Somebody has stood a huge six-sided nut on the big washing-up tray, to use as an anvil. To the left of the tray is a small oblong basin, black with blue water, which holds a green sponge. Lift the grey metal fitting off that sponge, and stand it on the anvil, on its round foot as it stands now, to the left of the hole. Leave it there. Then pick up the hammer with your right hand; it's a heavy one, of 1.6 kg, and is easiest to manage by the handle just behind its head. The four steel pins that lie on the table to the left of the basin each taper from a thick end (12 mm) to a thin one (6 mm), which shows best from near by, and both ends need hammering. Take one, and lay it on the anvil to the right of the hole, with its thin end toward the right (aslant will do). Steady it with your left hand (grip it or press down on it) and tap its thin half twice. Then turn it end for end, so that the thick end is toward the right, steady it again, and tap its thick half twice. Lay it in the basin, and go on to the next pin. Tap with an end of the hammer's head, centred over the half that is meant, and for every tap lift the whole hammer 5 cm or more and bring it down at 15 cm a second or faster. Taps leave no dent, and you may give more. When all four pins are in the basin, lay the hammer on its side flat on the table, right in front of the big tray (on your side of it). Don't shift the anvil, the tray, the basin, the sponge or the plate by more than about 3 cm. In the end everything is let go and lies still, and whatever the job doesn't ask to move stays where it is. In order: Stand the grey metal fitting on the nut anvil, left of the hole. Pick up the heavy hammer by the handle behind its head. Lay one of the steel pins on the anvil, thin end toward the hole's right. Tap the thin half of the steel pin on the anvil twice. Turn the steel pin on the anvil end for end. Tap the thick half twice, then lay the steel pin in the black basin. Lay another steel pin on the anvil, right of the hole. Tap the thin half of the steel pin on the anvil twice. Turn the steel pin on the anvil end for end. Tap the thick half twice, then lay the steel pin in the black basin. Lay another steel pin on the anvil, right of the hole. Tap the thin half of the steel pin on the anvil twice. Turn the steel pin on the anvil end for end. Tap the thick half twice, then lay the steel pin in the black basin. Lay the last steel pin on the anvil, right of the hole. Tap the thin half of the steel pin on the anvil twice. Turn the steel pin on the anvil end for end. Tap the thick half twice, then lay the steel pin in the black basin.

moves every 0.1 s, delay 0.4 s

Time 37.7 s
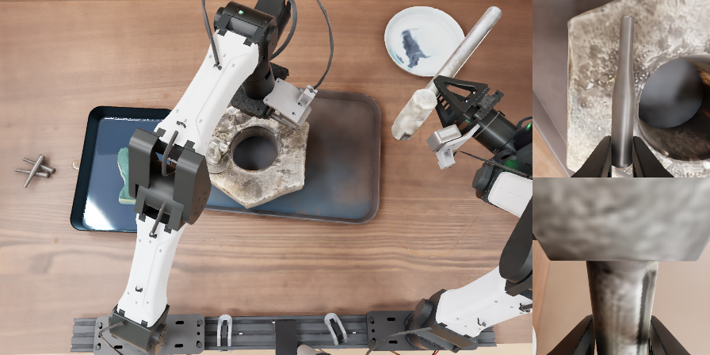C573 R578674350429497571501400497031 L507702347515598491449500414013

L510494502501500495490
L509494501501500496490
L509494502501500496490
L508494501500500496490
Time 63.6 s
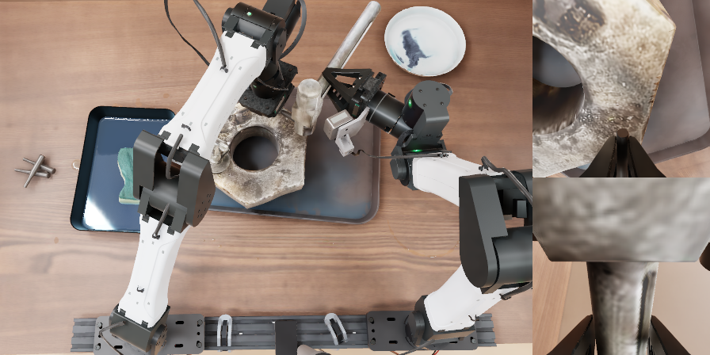C573 R531680357420505560499400508031 L510701349522597497549491587007

hold
R500502499
R501500500
R501500501
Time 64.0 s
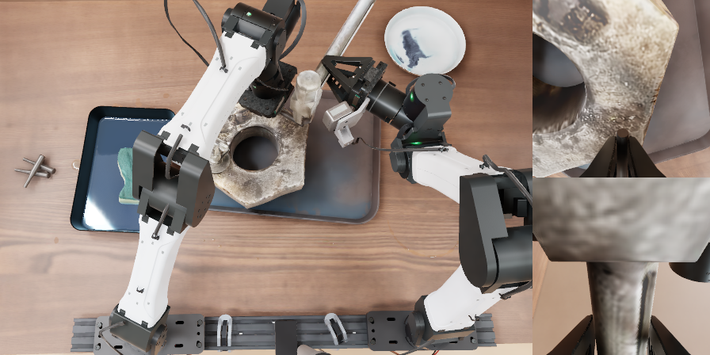C573 R530672359419499559500400497031 L509701348522598497549491587007

hold
L501508500498501500493
L501514500497501501493
L501521500496501502493
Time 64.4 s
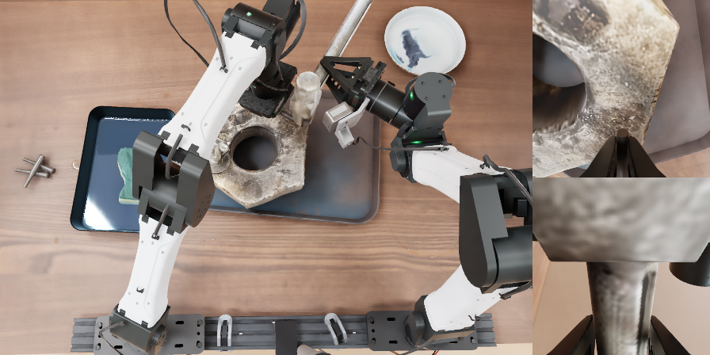C573 R529673358418499558500400498031 L509701348522598497549492587007

L500529500495501503493
L500533500494501503493
L500533499493501504493
R499494500498501499490 L500529499494501503493
R499488501496501499490 L501524501496501502493
R499478500 L501516502
R500461498504500501490 L501513502
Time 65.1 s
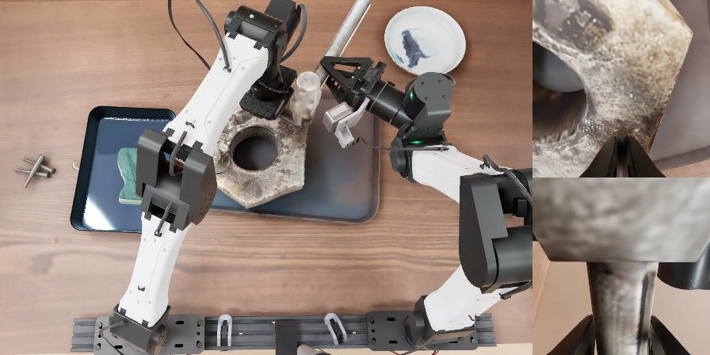C573 R529673358418500558500400499031 L509705348520598494549495587007

R499468496509499501490 L501513501
R498483494511498502490 L501513501
R497504493509497502490 L501514501
R497528492503497501490 L501514501
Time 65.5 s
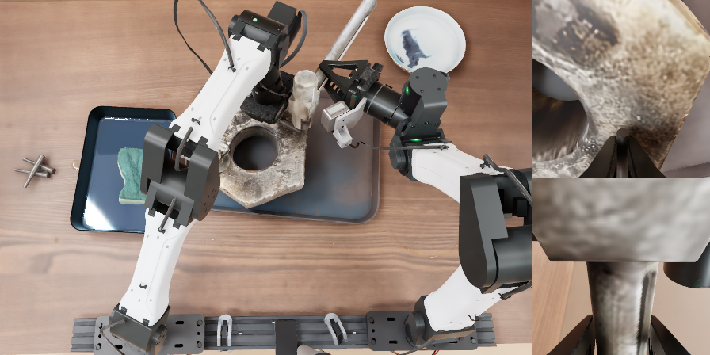C573 R530679360420509559498401511031 L509709347519598491549499587007

R498557491498497500490 L501514501
R499576491494498500490 L501514501
R499581490491499496490 L501513500
R500576490490500492490 L500510499
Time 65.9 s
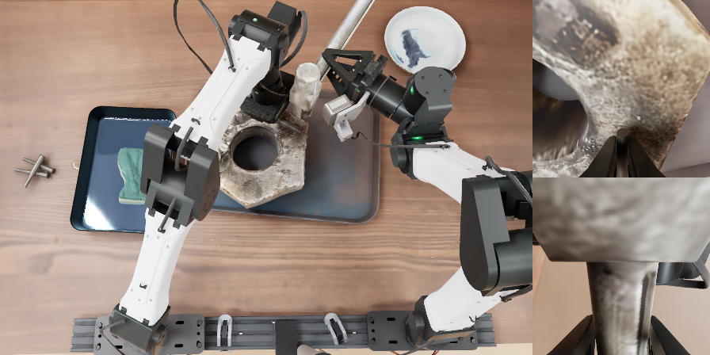C573 R530670361420498560500400496031 L509709347519598491549499587007

R500536489492500494490 L500510500
R500503488494500495490 L500510500
R500493488494500496490 L500510500
R500476486499498498490 L500510500
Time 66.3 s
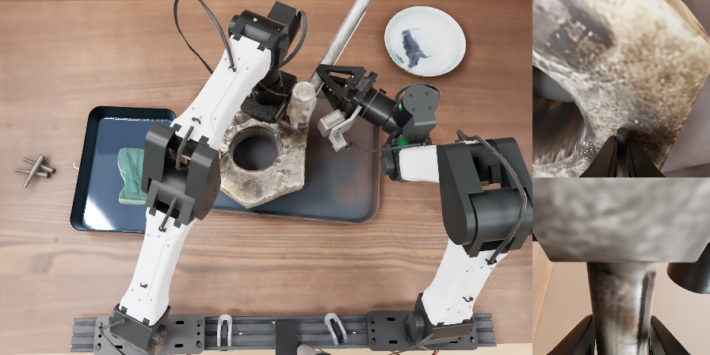C573 R529686361419497558499400494031 L509710348519598490550499587007

R498459485503497500490 L500510500
R498449486505497502490 L500509499
R498438488507497503490 L500509500
R498433490506497503490 L500509500
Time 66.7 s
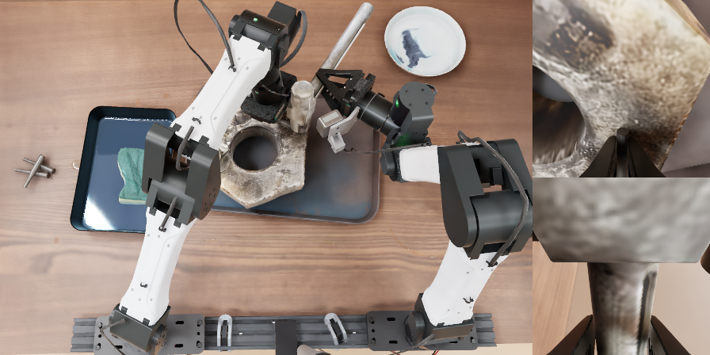C573 R530689362421506561497400505031 L509710348519598490550499587007

R498437492504497503490 L500509500
R498463493506497504490 L500509500
R498490493507497503490 L500509500
R498516492504497502490 L500510500
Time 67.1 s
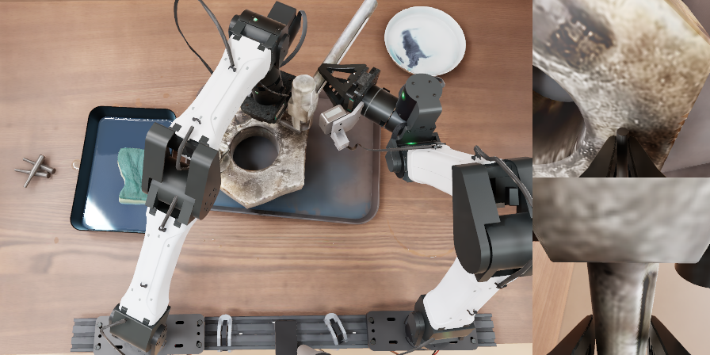C573 R530681361421508560496400508031 L509710348519598490550499587007

R498541492498497501490 L500510500
R499564491494497501490 L500510499
R500577490493498501490 L500511499
R500579489491499497490 L500511499
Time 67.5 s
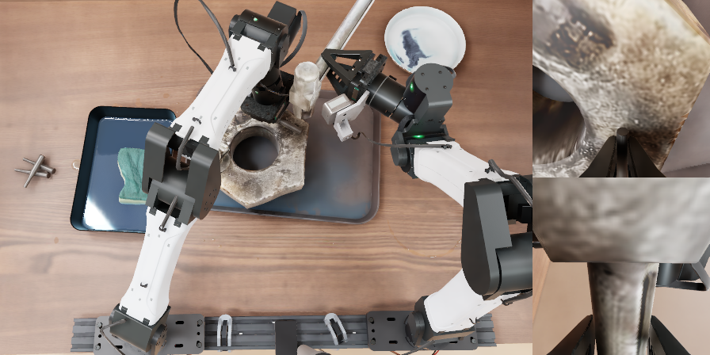C573 R530670361420501561498400498031 L509710348519598490550499587007

R500574490489500493490 L500511499
R501535490491501495490 L500511499
R501503489494500496490 L500511499
R501493488494500496490 L500511499
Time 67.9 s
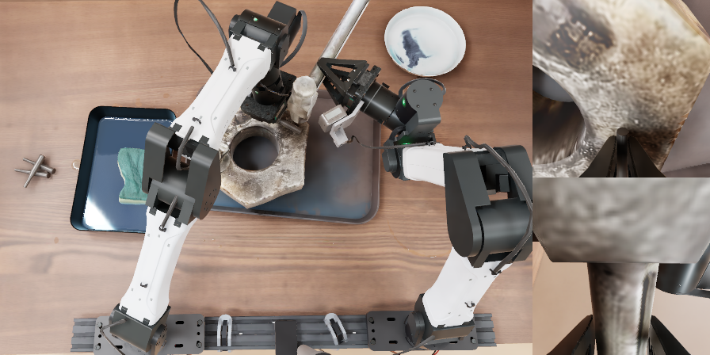C573 R529681361419495558499401490031 L509710348519598490550499587007

R501476487498499498490 L500510499
R499459486502497500490 L500510499
R499450487505497502490 L500510499
R507454487507498503490 L500497500501499500493
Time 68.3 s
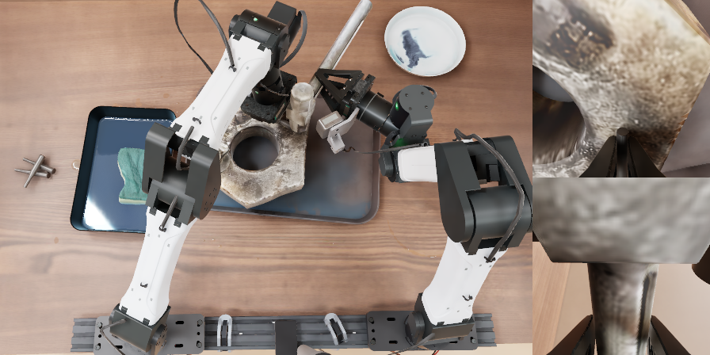C573 R529689362420503560498400502031 L509710348519598490550499587007

R515463487507499503490 L500484500504499499493
R526476486505499502490 L490474501505499498493
R535484485503501502490 L481463502506499498493
R531489485 L482461502506500498493
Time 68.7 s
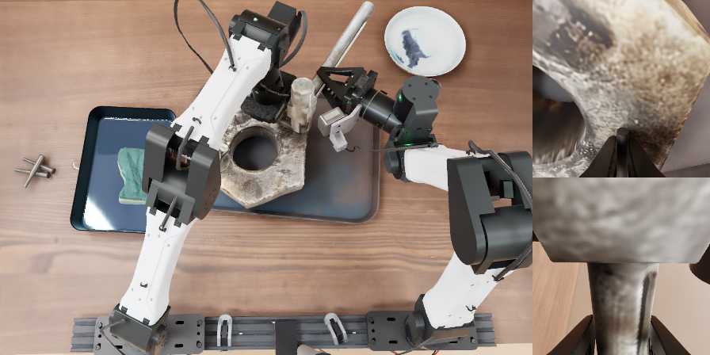C573 R530686361421508560496400508031 L509710348519598490550499587007

R532492482500502502490 L471457504505500499493
R532495479500500502490 L463453504505500500493
R534496475499499502490 L459449509507501499493
R538497475499500502490 L457448512509502499493
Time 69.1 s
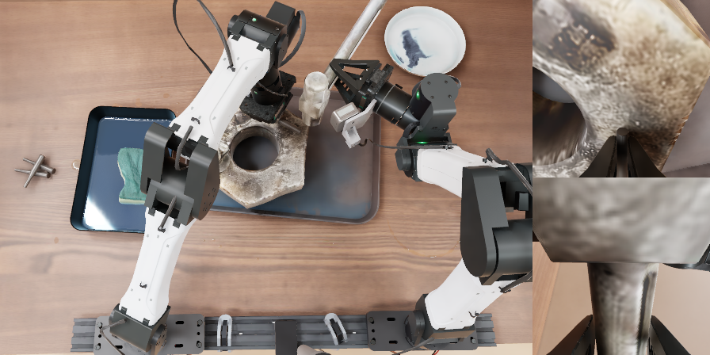C573 R536678361421503562497400501031 L508709348519598490550499587007

R539496476499501502490 L457450510511503499493
R538497477499501502490 L457453507513504498493
R536499476499501502490 L455455502512505499493
R535501476498501502490 L454459498509506500493
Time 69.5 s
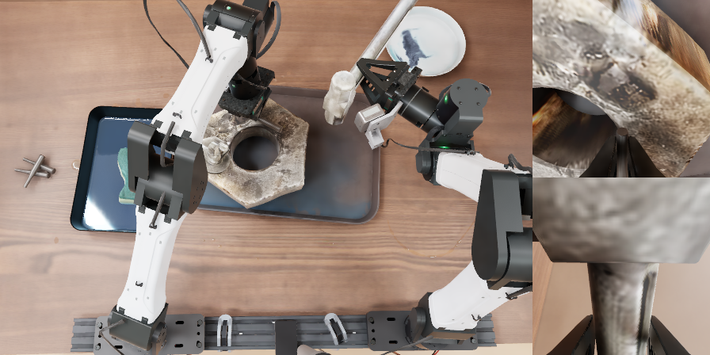C573 R548676360424501565498400499031 L497706348517597485548505587007

R535503476497501502490 L453465496508508501493
R535504477496501503490 L453471493507509502493
R530505478496501503490 L453472490506509502493
R525506479495501503490 L453471491507510502493
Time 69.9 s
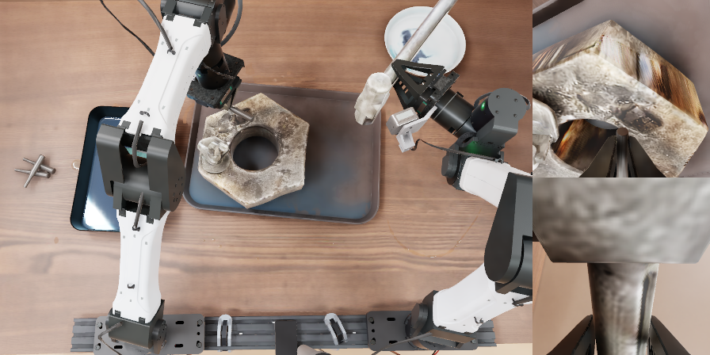C573 R562674358427498569498400495031 L483700351517598490549500587007

R512508483494500503490 L453473490507513502493
R503508485494499503490 L453476488506515503493
R498508487495499503490 L455480487505520503493
R498508488495500503490 L456484486505524504493
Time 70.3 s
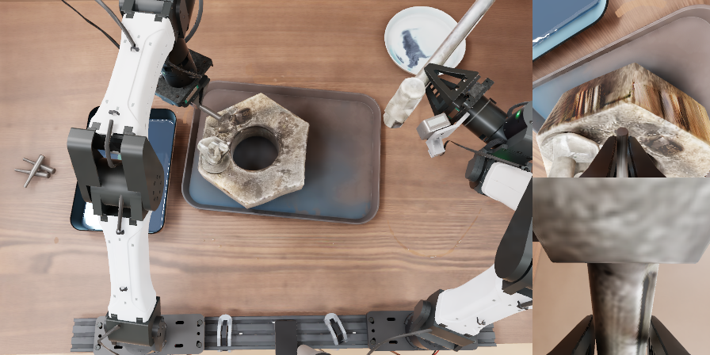C573 R575672355430497571498400493031 L469699350516598490554500584007

R499508490495501504490 L459488485506527504493
R500508490494502504490 L461489485508529505493
R500508492494502503490 L463488485509530505493
R501506495496502502490 L464488485509531505493
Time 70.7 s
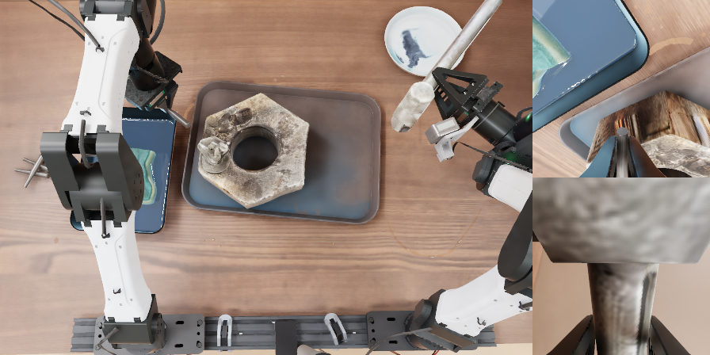C573 R577672353429497570498400493031 L456699349513598488562501578007

R502504498 L464489485509531505493
R503502500 L463490485508531505493
R502501500 L464491484508530505493
L464491485508530505493
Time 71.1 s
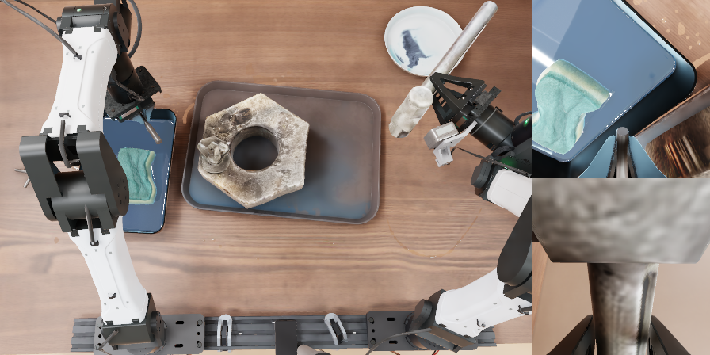C573 R576673351428498570500400496031 L443705345507599487582501557007

L465491485508531504493
L465491485508531504493
L471498487505528503493
L478502489503523502493
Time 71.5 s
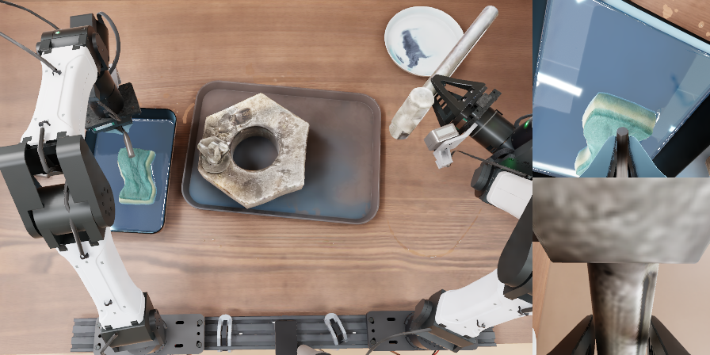C573 R577674350429498571501400498031 L432711342502600491595501533007

L487498492502517501493
L493500494500511500493
L496503496498506499493
L497508496497503499493
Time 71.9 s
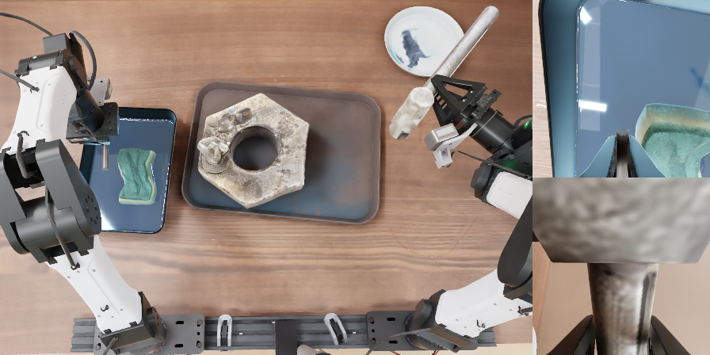C573 R577674350430498571501400498031 L422716339500600495600501507007

L497506497
L496501499499501500493
L496497501
L496498502500500500493
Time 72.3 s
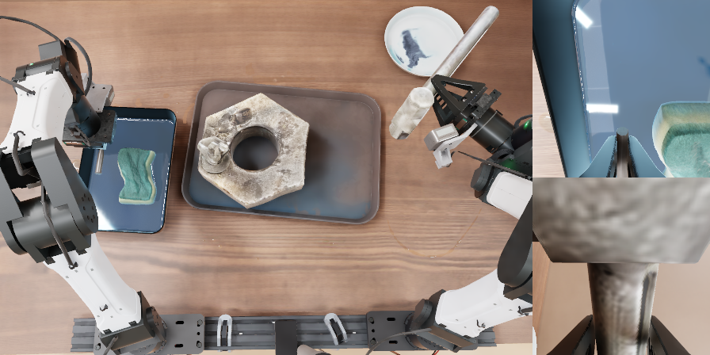C573 R577674350430498571501400498031 L420719338500600494600500496007

L495498502
L495498503501500500493
L495496505501500500493
L495493506
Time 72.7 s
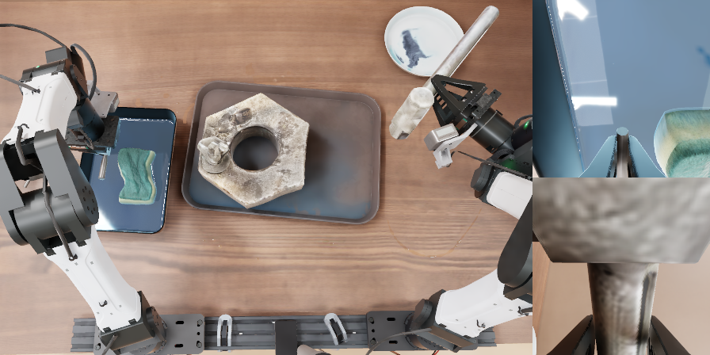C573 R577674350430498571501400498031 L420724336501599489600498495007

L494489506503500501493
L494486507504500501493
L494485507505500501493
L494485508505500501493
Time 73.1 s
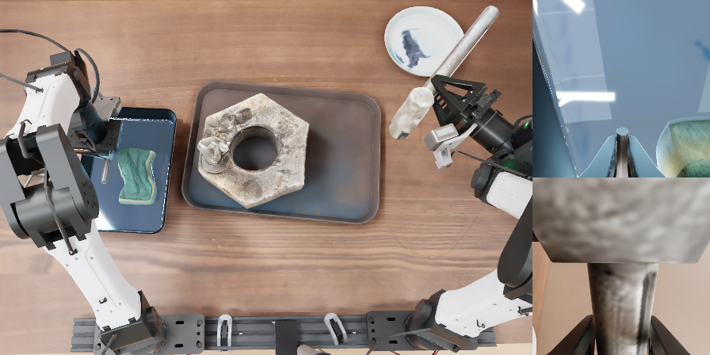C573 R577674350430498571501400498031 L421728335503599485600497495007

L495485506504500501493
L495486507504500501493
L497488505504500501493
L499489503503500501493
L499490502
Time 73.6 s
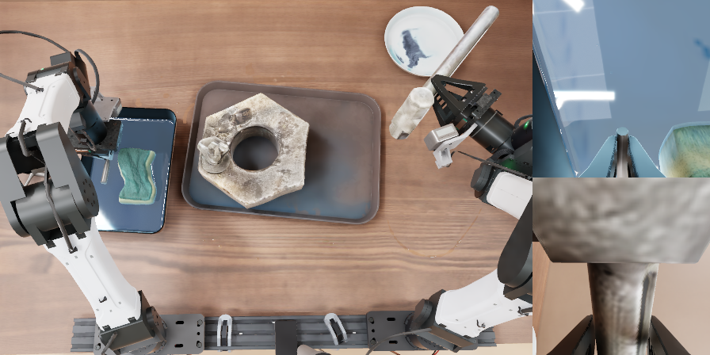C573 R577674350430498571501400498031 L420729335503599484600496495007

L500492501
L500495500
hold
L501501498
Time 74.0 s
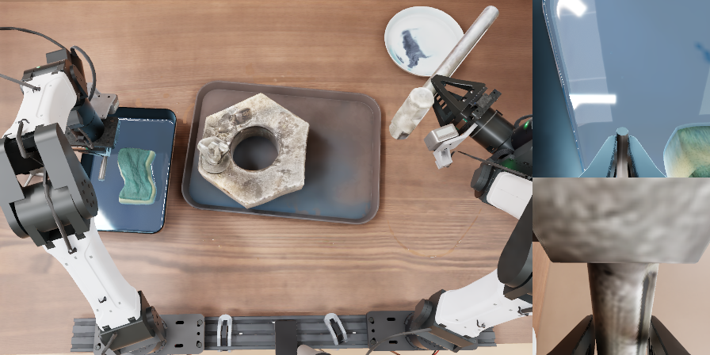C573 R577674350430498571501400498031 L419727337502599487600497495007

L501502498
L501502498
L501501498
L501502498
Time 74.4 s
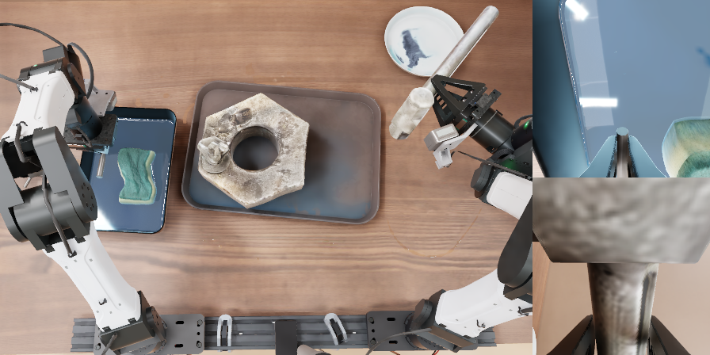C573 R577674350430498571500400498031 L419725337501599489600498495007

L501502498
L501501498
L501501498
L501501498
L501506498498500499493
L501511498497500499493
L501516498496500499493
L501521498495500498493
L501521498495500498493
L501520498495500498493
L500516500496500499514
L500513501497500499509
L500511501497500499506
L500510501497500499500
L499496502501500501500
L499481504505500502500
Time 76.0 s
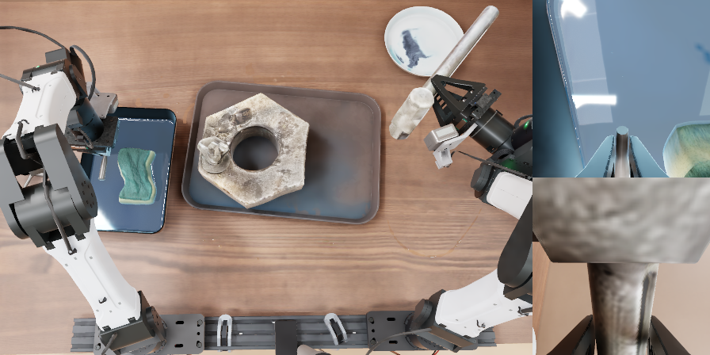C573 R577674350430498571500400498031 L419727337502599487600497495009

L495461504510501504500
L492441504515501505500
L480449499512505505500
L469468495506509503500
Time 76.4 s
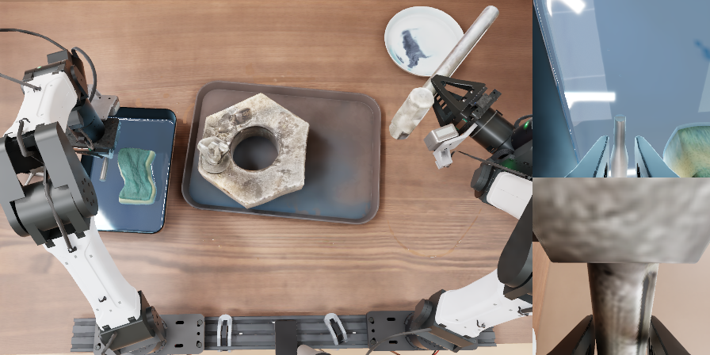C573 R577674350430498571500400497031 L419728336503599485600497495016

L461493490498512502506
L458502494496514502506
L457508499496516502500
L459514498495516501500
